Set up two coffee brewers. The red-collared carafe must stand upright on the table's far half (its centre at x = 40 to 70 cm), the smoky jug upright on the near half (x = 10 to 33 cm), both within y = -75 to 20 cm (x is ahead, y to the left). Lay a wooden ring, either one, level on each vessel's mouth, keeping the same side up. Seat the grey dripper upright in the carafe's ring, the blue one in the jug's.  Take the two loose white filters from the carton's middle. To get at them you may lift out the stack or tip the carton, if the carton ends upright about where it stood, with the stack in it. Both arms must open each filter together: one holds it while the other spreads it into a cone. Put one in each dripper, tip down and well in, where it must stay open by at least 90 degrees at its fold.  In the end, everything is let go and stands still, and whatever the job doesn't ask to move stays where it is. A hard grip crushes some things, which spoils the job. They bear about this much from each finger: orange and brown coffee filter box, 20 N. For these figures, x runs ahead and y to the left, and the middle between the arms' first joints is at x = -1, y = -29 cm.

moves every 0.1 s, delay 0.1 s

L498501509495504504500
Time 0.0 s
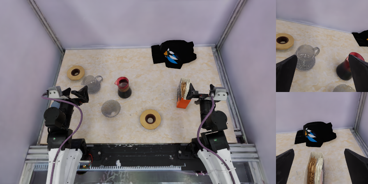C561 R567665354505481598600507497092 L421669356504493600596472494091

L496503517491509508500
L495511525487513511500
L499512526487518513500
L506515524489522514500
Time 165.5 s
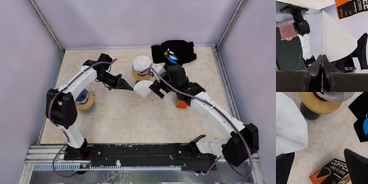C561 R522688371451558565559467574091 L486688360578560482537477590000

R487491515508500507500
R488491516508501507500
R489491514507500506500
R489491512506500505500 L501500498
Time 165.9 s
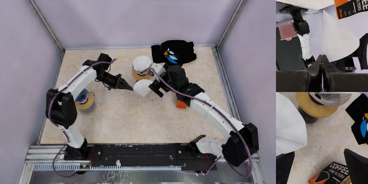C561 R521688373451555567560465572091 L486688361579560483537477590000

R490491511505500505500 L501500498
R490491511505500505500 L501500498
R490491511505499505500
R490491511505499505500
R490492510504499505500
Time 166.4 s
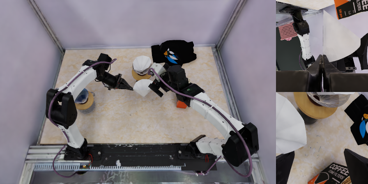C561 R521687373451554568561465571091 L486688361579560483537477590000

R491492508504499504500
R492492507504499504500 L501500498
R493491505503499504500 L502499498
R493492504503499504500 L502499497
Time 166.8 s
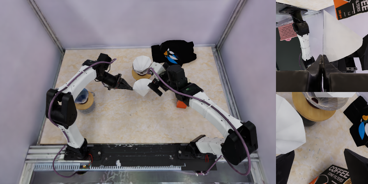C561 R520688375451553569561465571091 L485688361578560483536477590000

R494492503502499503500 L502499497
R494492502502499503500 L502499497
R494492502502499503500 L502499497
R494492502502499503500 L502499497
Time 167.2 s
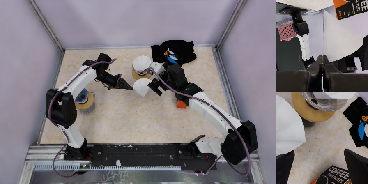C561 R520687375450552569561464571091 L485688361578560483536478590000

R494492502502499503500 L502499497
R495492502502499503500 L502499497
R495492501502499503500 L502499497
R495492501502499503500 L502499497
R495492501502499503500 L502499497
R495492501502499503500 L502499497
R495493501502499503500 L502499497
R495493501502499503500 L502499497
R495494501502499502500 L502499497
R495494501502499502500 L502499497
R495494500501499502500 L502499497
R496494500 L502499497
R495494500 L502499497
R495494500502499502500 L502499497
R495494500 L502499497
R496494500 L502499497
R496494500 L502499497
R499496496499498500500 L502499497
R502498492497497498500 L502499497
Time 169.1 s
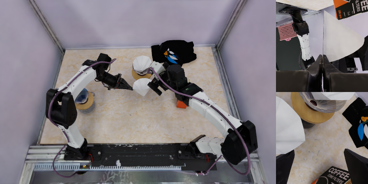C561 R520687376450551570562465570091 L485688361578560483536478590000

R504499489495496497500 L502500497
R503498491496497498500 L502499497
R501497494498497499500 L502500497
R499496496499498500500 L502500498
R497495499501498501500 L502500498
R495494501502499502500 L501500498
R495494501502499502500 L501500498
R495494501502499502500 L501500498
R495494501 L501500498
R495495501 L501500498
R495495501 L501500498
R495495500 L501500498
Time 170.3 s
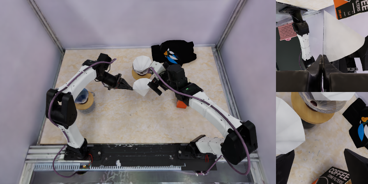C561 R520687376450551570562465570091 L485688361578560483536478590000

R496494500 L501500498
R496495500 L501500498
R496495500 L501500498
R496495500 L501500498
R496495500 L501500498
R496495500 L501500498
R496495500 L501500498
R496495500 L501500498
R501497494498498499500 L501500498
R506499487495497497500 L501500498
R510492476497497498500 L501500498
R513485466498498499500 L501500498
R516478457500498500500
R517478453501499501500 L497503503
R514491463 L494506506501497504500
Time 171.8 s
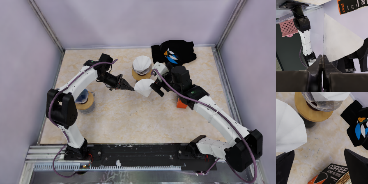C561 R521679370447546571562464569091 L488687359580556480539476589000

R514509475494501495500 L494507506501497504500
R515527486490502491500 L481498503502491504500
R516534490489502489500 L469488500502485503500
R516532489490502488500 L470485498502485502500
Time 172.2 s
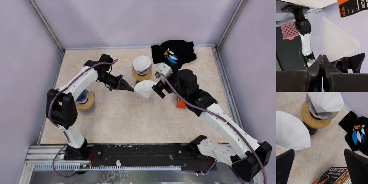C561 R521671365443538573564465568091 L486688358578559482538477589000

R516531489490502488500 L466475500504482501500
R516530489491502488500 L466475500504481501500
R515527489491501489500 L466482499501481502500
R514523491492501491500 L462481500501479502500
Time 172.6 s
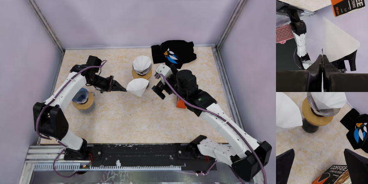C561 R521674364444541572563466569091 L476682356579561496525473593000

R511517492494501493500 L461479498501479501500
R508512494496501495500 L463484497499481501500
R506508495497501496500 L461484495499480501500
R504504497 L460486494499479502500
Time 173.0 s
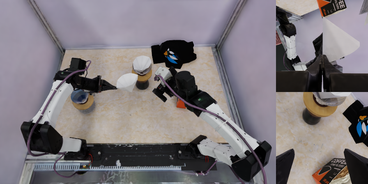C561 R524678362447548570561465571091 L465674355577562514508468594000

R501501498 L464490494498481502500
L461491492499480501500
R498497500 L459493492499479501500
R499496501 L464497494498481501500
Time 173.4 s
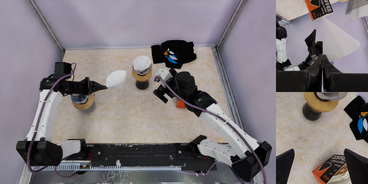C561 R525680361448550569561465571091 L454669353572563530491465593000

R499497501 L462498492499481501500
R499497501 L461500491499481501500
R498497501 L465502493499483500500
R498497501 L463503492500482500500
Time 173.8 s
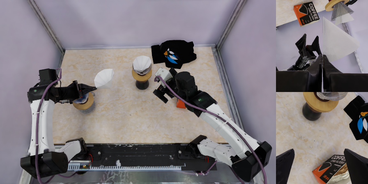C561 R525680361448550569561465571091 L442667351562563546472463589000

R499497501 L463505490501483500500
R499497501 L467505491501485500500
R499497501 L466505491503484500500
R499497501 L467505490504485500500
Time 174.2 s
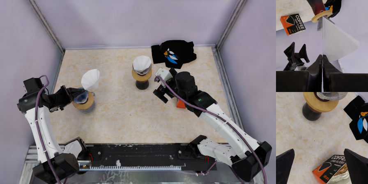C561 R525680361448550569561465571091 L429668348549565558456461581000

R499497501 L471504491504487499500
R499497501 L467504491504486499500
R498497501 L467505491505486499500
R499497501 L475504492505489498500
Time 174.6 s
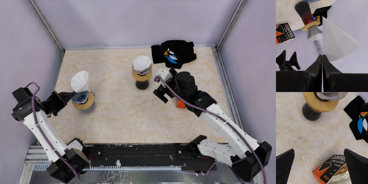C561 R525680361448550569561465571091 L418670346536564567443458571000

R499497501 L482511494505492498500
R499497501 L491517496505496499500
R499497501 L495526498505498498500
R499498501 L495528501505499499500
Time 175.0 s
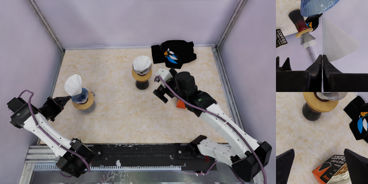C561 R525680362448550569561465571091 L412676343529564571436458564000

R499498501 L495520504506500500500
R499498501 L495515505506500501500
L495511505506500501500
L496510505506500501500
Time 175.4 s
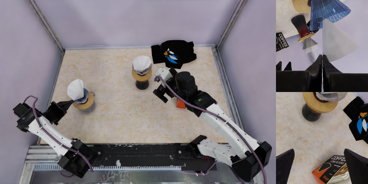C561 R525679362448550570561465571091 L412684342529564571435459564000

L496509504505500500500
L496507504505500500500
L497505504505500500500
L497505504505500500500
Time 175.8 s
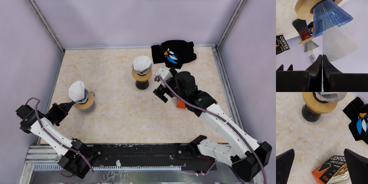C561 R525679362448549570561465571091 L412688342529564571435458564000

L497505504505500500500
L497506504505500499500
L498504504505500499500
L498500503505500499500
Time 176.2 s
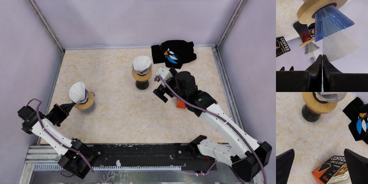C561 R525679362448549570561465571091 L411691342529564571435458564000

L498497503505500499500
L498496503505500499500
L498496503504499499500
L498496503504499499500
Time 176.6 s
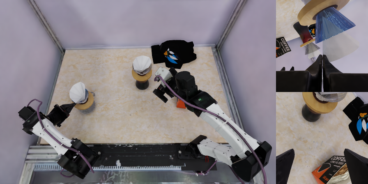C561 R524679362448549570561465571091 L411692343529563572436457564000

L498497503503499499500
L499498502
hold
hold
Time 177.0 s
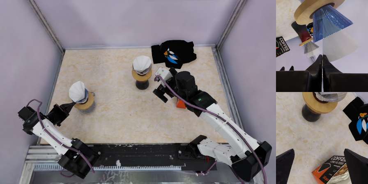C561 R524679362448549570561465571091 L411691343529561574436455562000

hold
hold
hold
L500499499498498504500
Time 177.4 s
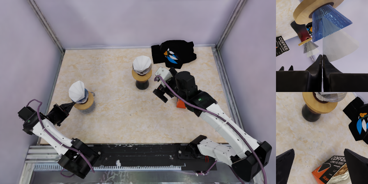C561 R524679362448549570561465571091 L411691343529561574435455562000

L501498499496496508500
L501497498494495512500
L500498499491494514500
L496500500492494511500
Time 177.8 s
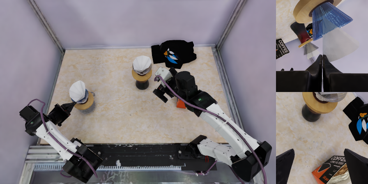C561 R524679362448549570561465571091 L413689343524563574437452561000

L491499501494494508500
L488498502496495506500
L489496502498496506500
L491494502499498506500
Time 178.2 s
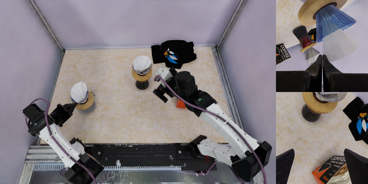C561 R524679362448549570561465571091 L414691342520567571436454561000

L491494502500498506500
L493494502500499505500
L496497501500499503500
L498500501
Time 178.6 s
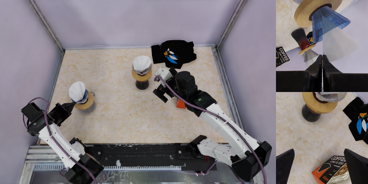C561 R524679362448549570561465571091 L412689343516568572437451560000

hold
hold
hold
hold
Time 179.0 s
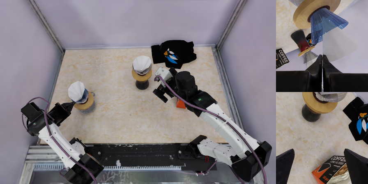C561 R524679362448549570561465571091 L411689343514568572437450560000

hold
L501500500500501500514
L501500500500501500514
L501500500500501500513
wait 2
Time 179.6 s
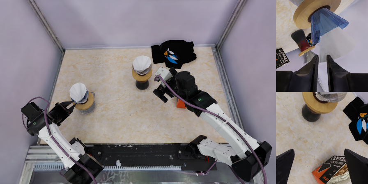C561 R524679362448549570561465571091 L411689343515569571437451560014

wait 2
L500497497
L499495494
L498488487
L498482480
L500477475
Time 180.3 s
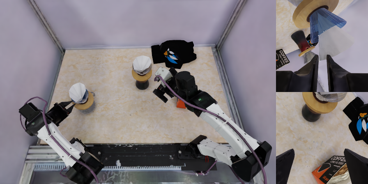C561 R524679362448549570561465571091 L409687341512569572438449560014

L504477472500503497500
L511485479500505496500
L516492486501506495500
L519497494501507496500
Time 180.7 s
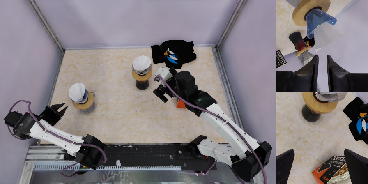C561 R524679362448549570561465571091 L405681335508570571436449558014

L515497497502505496500
L511497498502503497500
L508496499502502497500
L507497499501501497500
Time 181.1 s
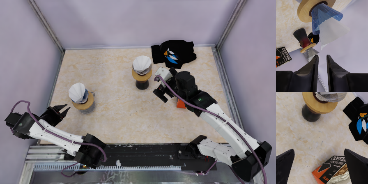C561 R524679362448549570561465571091 L408681334513570571439449561014

L504498500
L502498500
hold
hold
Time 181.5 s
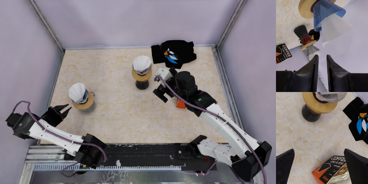C561 R524679362448549570561465571091 L410681334515569571438451561014

hold
hold
hold
hold
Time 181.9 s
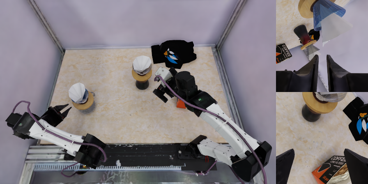C561 R524679362448549570561465571091 L410680334515569571438450561014

hold
hold
hold
hold
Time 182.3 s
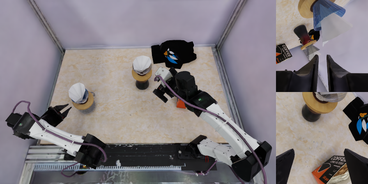C561 R524679362448549570561465571091 L410680334515569571438450561014

hold
hold
hold
hold
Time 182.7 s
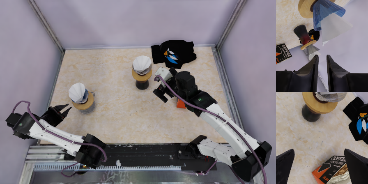C561 R524679362448549570561465571091 L410680334515569571438450561014

done
